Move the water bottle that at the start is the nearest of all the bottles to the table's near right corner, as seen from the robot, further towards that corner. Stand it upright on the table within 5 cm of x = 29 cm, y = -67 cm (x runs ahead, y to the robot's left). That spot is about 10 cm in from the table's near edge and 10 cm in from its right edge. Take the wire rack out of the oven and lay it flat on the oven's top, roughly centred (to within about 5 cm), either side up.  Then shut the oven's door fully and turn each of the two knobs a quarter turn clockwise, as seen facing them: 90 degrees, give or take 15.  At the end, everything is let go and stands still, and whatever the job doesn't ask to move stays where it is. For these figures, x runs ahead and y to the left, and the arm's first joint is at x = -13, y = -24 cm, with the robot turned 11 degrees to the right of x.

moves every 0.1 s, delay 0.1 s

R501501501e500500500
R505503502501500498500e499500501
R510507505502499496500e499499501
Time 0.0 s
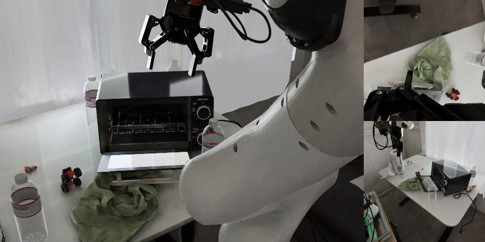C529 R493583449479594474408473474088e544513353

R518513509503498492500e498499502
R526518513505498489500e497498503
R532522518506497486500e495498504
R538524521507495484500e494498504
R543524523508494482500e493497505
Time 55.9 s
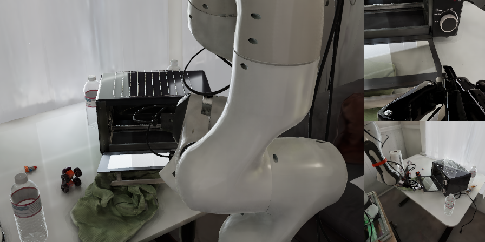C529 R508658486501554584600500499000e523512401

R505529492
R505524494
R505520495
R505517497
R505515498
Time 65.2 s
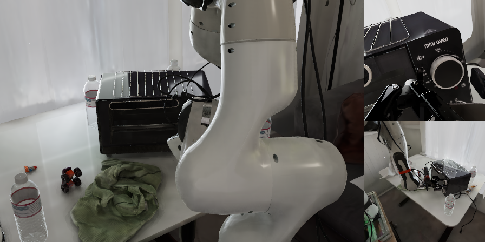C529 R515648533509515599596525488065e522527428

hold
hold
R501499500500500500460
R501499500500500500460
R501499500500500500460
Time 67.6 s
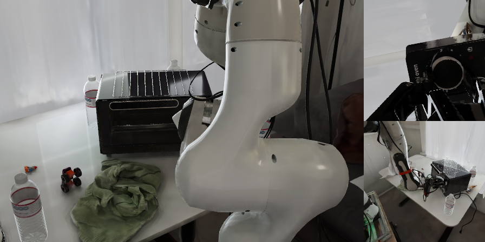C529 R515648534509515599477597487042e525527428

R502502498501501506490
R502502498501501503490
R502502498
R502502498
R502502498
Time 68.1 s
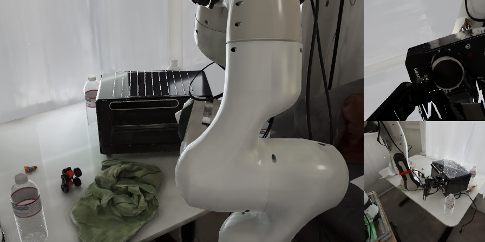C529 R515648534509515599472595488042e525527428

R502502498
R502502498
R502502498
R502502498
R502502498
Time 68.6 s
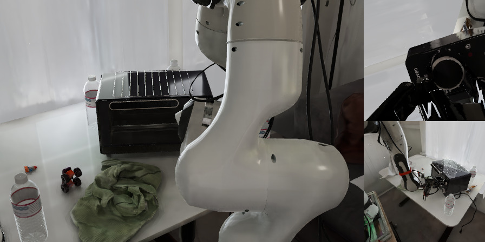C529 R515648534509514599472595489042e526528429

R502502498
R502502498499500500523
R502502498499500500523
R502502498499500500523
R500499500500500500515
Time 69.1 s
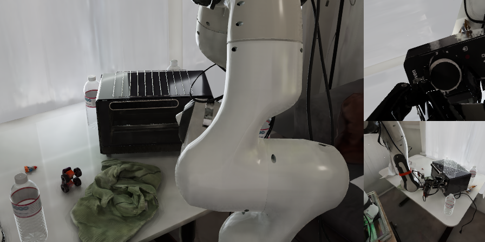C529 R517650532510515598472595488059e526528429

R495493504501499500506
R493490505
R493490504
R493491504
R495493502
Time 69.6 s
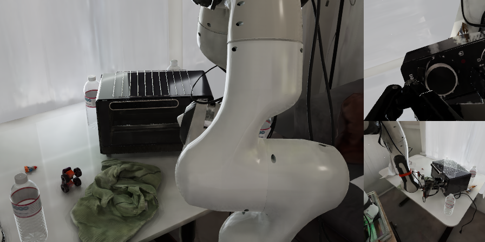C529 R517649533510515598472595489065e526528429

R497496501
hold
hold
R501502494498499494500
R500501490498498488500
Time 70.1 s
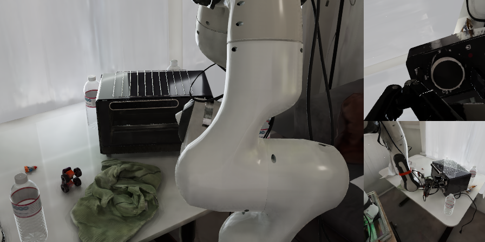C529 R515648534509514599472595489065e526527428

R500500484497497481500
R500499480497497476500
R501498479497497473500
R502499479498497471500e486493490
R504502481497497471500e485496493
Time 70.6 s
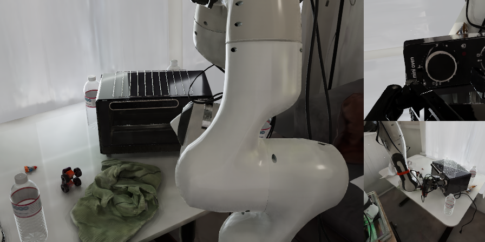C529 R514649529507516599497599485065e524526427

R504506483497497471500
R505511487497497471500
R507515490496497471500
R508519492496498471500
R508523494495497471500
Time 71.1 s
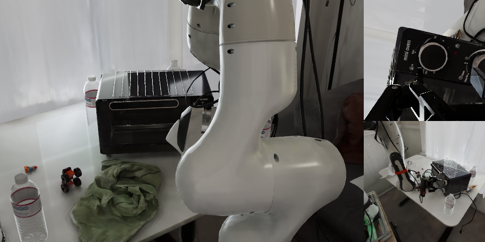C529 R513652524505518598531593482065e520526426

R507527495495497471500e481514513
R507529495495497471500e478516514
R505530497495497471500
R504530498494497471500
R506529502495498470500
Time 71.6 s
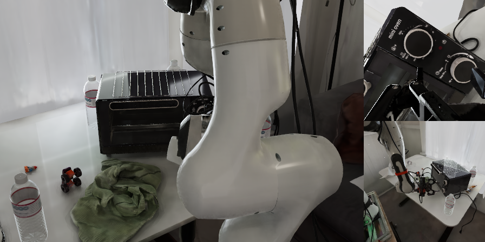C529 R513659521504522598561577480065e515529429

R508528504494498470500
R509526509495498471500
R509524513496498471500e475520512
R509519516497498473500e474519510
R507517517497498476500
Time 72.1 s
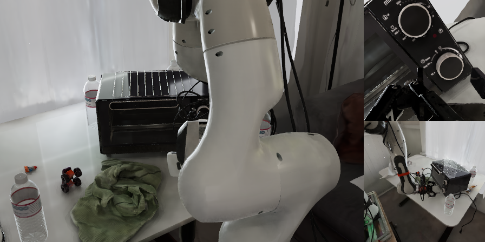C529 R515665523506524597584551483065e511533432

R505514516497499480500
R507512514498500484500
R509511513498501485500
R509511512498501486500e482514505
R509511512498501486500e480515505
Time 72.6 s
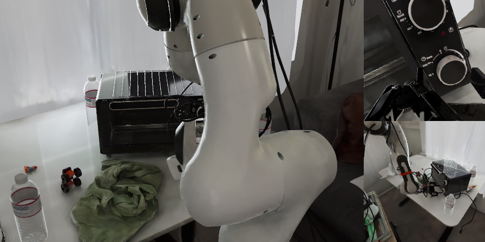C529 R515667528506524597593535486065e506536433

R507511511499501487500
R505510508499501491500
R506510505499502493500
R508509504499503495500
R509508503499503496500
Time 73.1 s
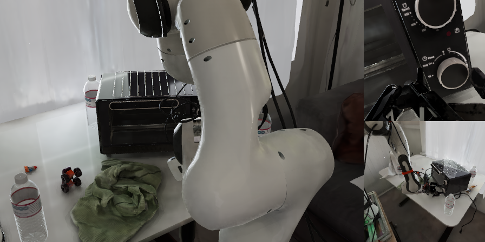C529 R514668529505524597595528488065e502538433

R508507503499503496500
R506506502500503497500
R503505502
R501503501
hold
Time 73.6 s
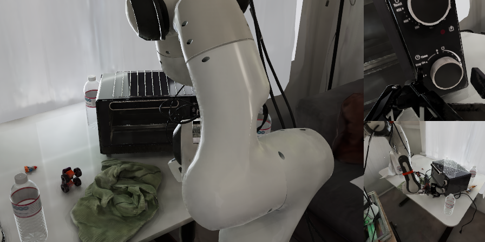C529 R516670530509525596596524485065e501539434

hold
R501498500
R501498500
R500498499
R500498499
R500498499
R500498499
R500498499
R500498499
R500498499500500500460
R500498499500500500460
